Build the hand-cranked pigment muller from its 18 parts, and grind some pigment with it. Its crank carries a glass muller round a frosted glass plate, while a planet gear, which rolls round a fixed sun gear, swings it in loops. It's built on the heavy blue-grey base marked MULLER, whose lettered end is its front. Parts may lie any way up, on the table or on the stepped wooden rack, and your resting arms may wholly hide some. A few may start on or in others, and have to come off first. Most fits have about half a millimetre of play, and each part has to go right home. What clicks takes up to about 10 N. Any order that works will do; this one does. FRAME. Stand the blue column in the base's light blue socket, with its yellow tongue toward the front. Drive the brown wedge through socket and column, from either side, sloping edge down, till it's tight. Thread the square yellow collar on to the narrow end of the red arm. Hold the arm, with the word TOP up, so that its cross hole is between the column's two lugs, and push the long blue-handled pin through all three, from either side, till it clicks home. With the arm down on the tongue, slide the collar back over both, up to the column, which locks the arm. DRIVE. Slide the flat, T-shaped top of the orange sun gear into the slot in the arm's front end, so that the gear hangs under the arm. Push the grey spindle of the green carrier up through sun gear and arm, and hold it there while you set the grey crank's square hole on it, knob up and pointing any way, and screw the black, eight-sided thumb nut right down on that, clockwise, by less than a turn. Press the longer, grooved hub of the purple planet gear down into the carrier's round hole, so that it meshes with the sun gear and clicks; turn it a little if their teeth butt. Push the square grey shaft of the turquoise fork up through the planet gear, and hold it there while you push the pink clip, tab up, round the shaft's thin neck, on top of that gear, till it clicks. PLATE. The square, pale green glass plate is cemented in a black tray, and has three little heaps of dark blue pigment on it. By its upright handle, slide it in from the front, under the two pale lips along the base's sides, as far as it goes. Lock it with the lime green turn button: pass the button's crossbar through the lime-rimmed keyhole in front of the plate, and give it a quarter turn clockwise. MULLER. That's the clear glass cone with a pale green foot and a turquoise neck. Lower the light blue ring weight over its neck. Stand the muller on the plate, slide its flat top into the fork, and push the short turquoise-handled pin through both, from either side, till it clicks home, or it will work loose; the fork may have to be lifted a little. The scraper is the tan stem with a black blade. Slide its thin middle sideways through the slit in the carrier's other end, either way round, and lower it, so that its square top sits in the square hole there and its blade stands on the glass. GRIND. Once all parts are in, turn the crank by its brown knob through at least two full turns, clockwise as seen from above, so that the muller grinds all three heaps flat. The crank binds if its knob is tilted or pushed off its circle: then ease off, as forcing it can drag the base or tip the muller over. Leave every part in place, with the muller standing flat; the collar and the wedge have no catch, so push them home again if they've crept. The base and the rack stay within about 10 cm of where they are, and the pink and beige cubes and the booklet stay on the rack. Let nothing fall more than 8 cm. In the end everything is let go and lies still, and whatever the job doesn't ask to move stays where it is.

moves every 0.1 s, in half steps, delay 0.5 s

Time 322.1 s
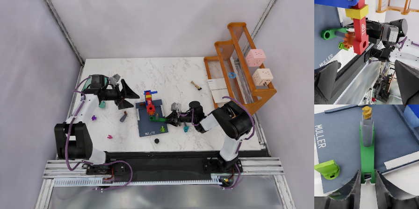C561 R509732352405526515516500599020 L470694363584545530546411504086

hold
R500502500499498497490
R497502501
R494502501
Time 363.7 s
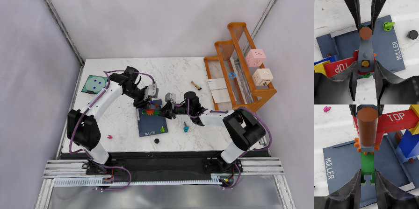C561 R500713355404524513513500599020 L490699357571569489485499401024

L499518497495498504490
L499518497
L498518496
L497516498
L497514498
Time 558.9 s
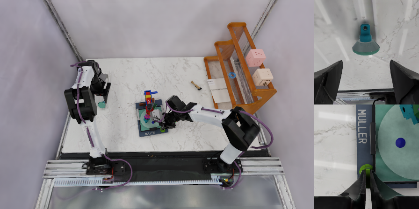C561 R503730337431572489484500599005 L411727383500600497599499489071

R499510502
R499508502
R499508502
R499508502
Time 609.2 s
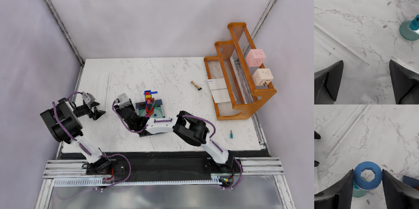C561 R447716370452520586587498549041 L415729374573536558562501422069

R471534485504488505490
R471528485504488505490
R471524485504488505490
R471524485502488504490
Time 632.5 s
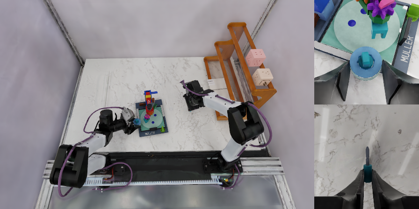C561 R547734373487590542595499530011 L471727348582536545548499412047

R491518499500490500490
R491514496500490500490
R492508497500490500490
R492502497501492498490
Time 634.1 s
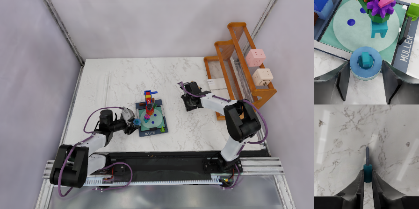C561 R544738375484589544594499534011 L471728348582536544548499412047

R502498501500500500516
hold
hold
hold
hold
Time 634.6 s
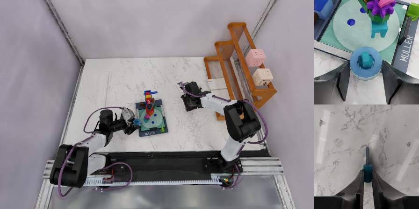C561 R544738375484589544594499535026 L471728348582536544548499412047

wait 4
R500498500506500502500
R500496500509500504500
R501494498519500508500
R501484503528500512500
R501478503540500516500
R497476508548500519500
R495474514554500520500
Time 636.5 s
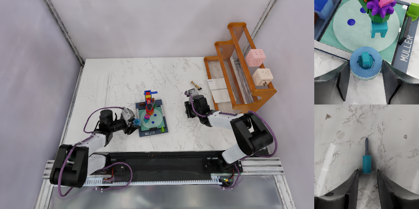C561 R545737372472563572593501536027 L471728348582537544548499412047

R493486510515502506500
R495486507510502502500
R497488508508502503500
R498492506506502502500
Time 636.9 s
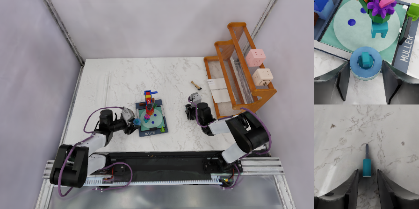C561 R545737373467547582593501536027 L471728348582537545548499412047

R499494504
hold
hold
hold
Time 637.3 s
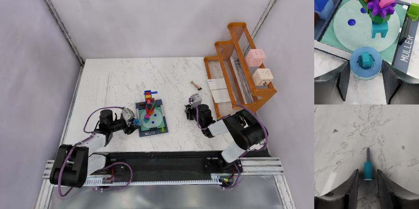C561 R544736373466543584593501537027 L471728348582537545548499412047

hold
hold
hold
R501508498
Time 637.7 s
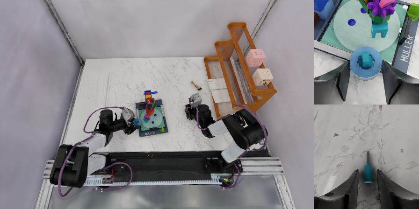C561 R544735374467541585593501536027 L471728348582537545548499412047

R501514498
R501514498
R500506500
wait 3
R500500500500500500472
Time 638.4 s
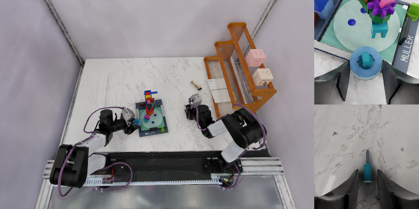C561 R544737374467541585593501536027 L471728348582537545548499412047

R500500500500500500472
R500500500500500500483
R500500500500500500489
R500500500500500500489
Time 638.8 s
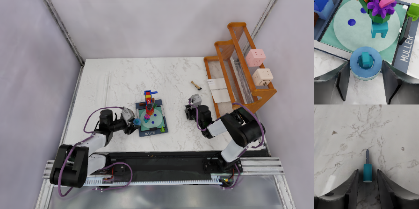C561 R544737374467541585593501536027 L471728348582537545548499412047

R500500500500500500489
hold
hold
hold
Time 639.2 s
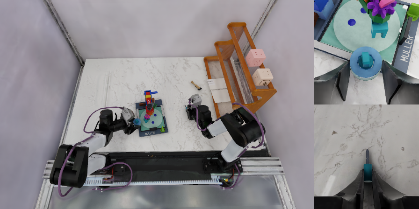C561 R544737374467541585593501536011 L471728348582537545548499412047

hold
R500484500 L509506497
R500470500 L519512494
R490456490 L530516492502502501490
R478446482502498504490 L536520491
R459454464501496506490 L530520492500500500490
R447468451497496508490 L523520494
R454484451495500507490 L515516496
R457488446494502508490 L509510497
R461490444494504508490 L503508495
R455484439495504511490 L499506494
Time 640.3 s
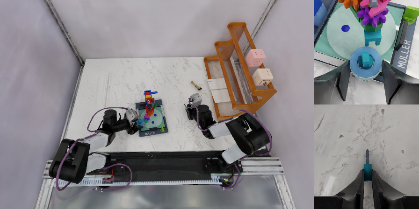C561 R541730371464538585592500539011 L477729347583537542545501411047

R471486458496506509490 L497508491
R474486460496506509490 L496510488
R471488458497508508490 L496510488
R456482445496504509490 L498508489
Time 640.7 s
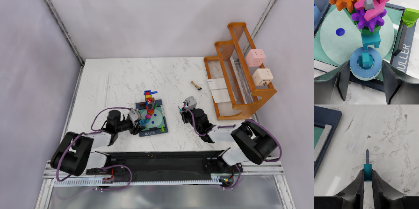C561 R531727363459537583590502544011 L479730348583537542545501411047

R466484457497504508490 L500504493
R471478465499506509490
R465470466499508512490
R447464454501504513490
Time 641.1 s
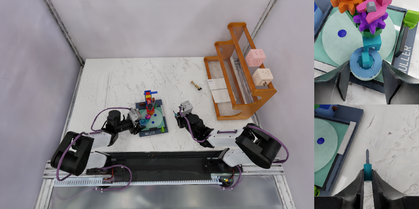C561 R524724355455535582589506546011 L479731348582537543546501411047

R454464468501504513490
R455458474501508516490
R455462471500508514490
R440462456500506514490
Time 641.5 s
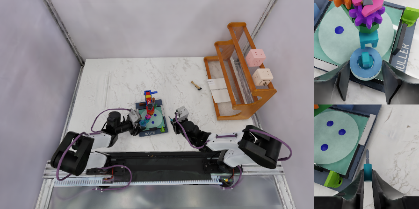C561 R518724346452535580587507549011 L479731347582537543547500412047

R433464449501502513490
R442470457499506512490
R454474468500508510490
R471478485499510509490
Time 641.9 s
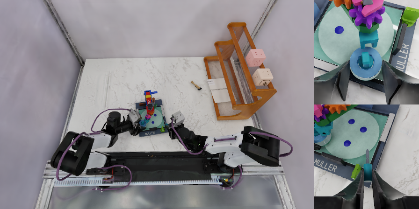C561 R510721339448532579585510551011 L479731347582537543547500412047

R476492500498508506490
R477500508498508506490
R472506509498506506490
R470498508500506510490
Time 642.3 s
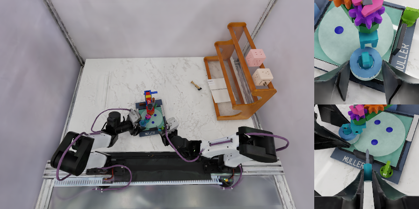C561 R500718329443529577582514555011 L479731347582537543547500412047

R472482509501506513490
R473478511501506516490
R475478512500506514490
R478486514501506513490
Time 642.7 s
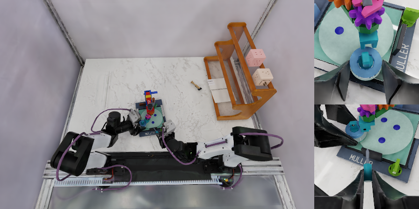C561 R498721328445531577583512555011 L479731347582537543547500412047

R479490517500504510490
R479488517500504510490
R481484514500504510490
R484480513500504510490
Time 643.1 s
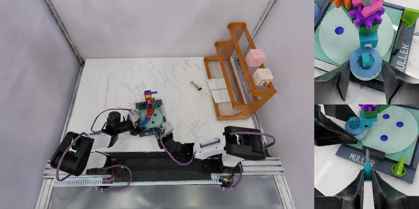C561 R496723329444530577583513555011 L479731347582537543547500412047

R485478511500504510490
R486478513500504507490
R486480513500504507490
R490484510499504504490
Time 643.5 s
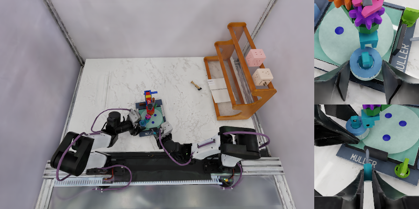C561 R495724329444529578583514554011 L479731347582537543547500412047

R494492505
hold
R503504499
R504506501
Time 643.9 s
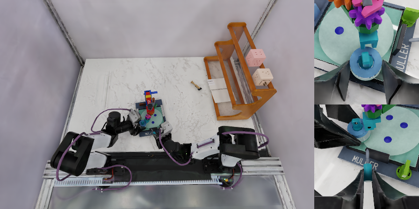C561 R493723330444528578583516554011 L479731347582537543547500412047

R504504501
R504502501
hold
hold
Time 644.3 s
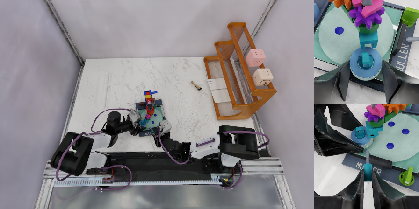C561 R492721330444527578583517553011 L479731347582537543547500412047

hold
hold
L502500501
L503502499500498500490
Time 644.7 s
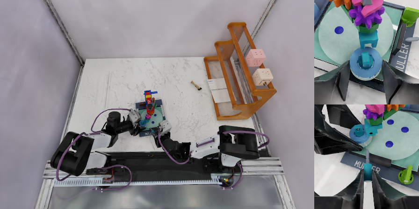C561 R493722330444528578583516553011 L479731347582537543547500412047

L506502499500496500490
L507502500500494500490
L507500505499492497490
L505500506499490497490
L503500507499490497490
L501500506498492499490
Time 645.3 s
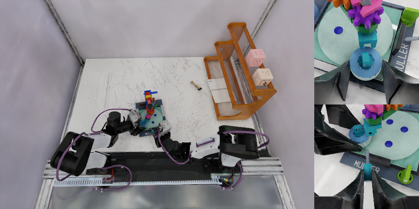C561 R493722330445528579583516553011 L479732346582538543546500411047

L500500507498494499490
L498500506
L498500506
L497500508
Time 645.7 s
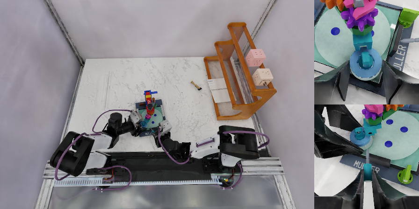C561 R493722330445528579583516553011 L480732346582537544548500412047

L498500506
L499500504
L499500504
hold
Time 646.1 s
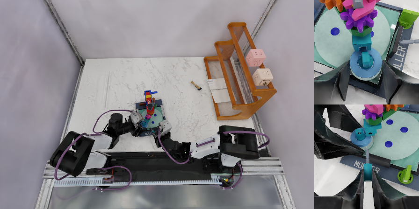C561 R493722330445528579583516553011 L480732346581537545548500413047

hold
hold
hold
L502500501
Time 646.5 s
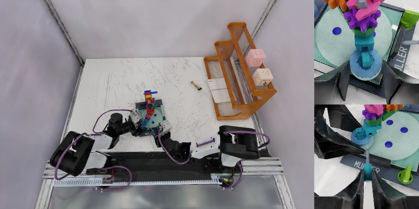C561 R493722330445528579583516553011 L480732347580537546550500413047

L504500501
L506500502
L509500504
L510500507
L512500508
L512500508
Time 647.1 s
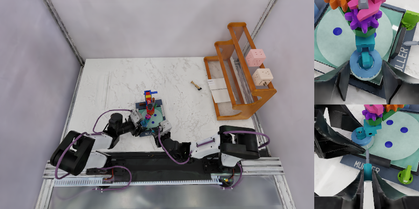C561 R493722330445528579583516553011 L480732347581537546550500413047

L512500511
L512500511
L514500512
L500500500500500500490
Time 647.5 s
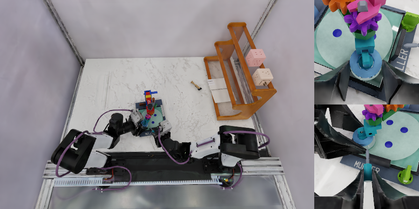C561 R493722330445528579583516553011 L481732347581536546550500413047

L500500500
hold
hold
L500500500499498502490
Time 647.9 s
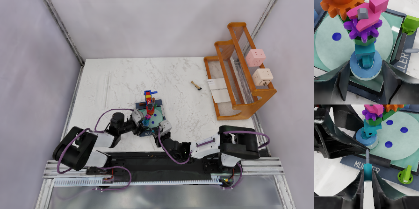C561 R493722330445528579583516553011 L483732348581536546550500413047

L501500503498498503490
L502500504
L505500506
L507500507
L509500508
L507500507
L507500507
